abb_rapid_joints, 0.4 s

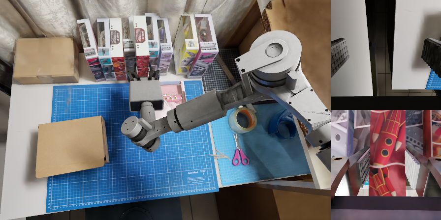R joints -7 96 -14 -78 23 84 -56, 583 -86 135, 88 -3 -47, 3 100 -1, 38. L joints 43 92 -99 -107 -22 149 -29, 377 432 159, -1 -1 -100, 1 -100 1, 81. Camera 234 -42 775, 28 -16 -95, -12 -98 13
T_ROB_R: MoveAbsJ [-7.1,96.3,-14.3,-77.9,22.5,84.3,-55.6], vmax, fine, tool0;
T_ROB_R: g_MoveTo 37.7;
T_ROB_L: MoveAbsJ [42.8,92.1,-99.0,-107.0,-22.2,149.3,-28.9], vmax, fine, tool0;
T_ROB_L: g_MoveTo 80.6;

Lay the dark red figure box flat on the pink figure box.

T_ROB_R: MoveAbsJ [-5.1,97.3,-10.0,-93.2,23.8,100.6,-53.0], vmax, fine, tool0;
T_ROB_R: g_MoveTo 33.9;
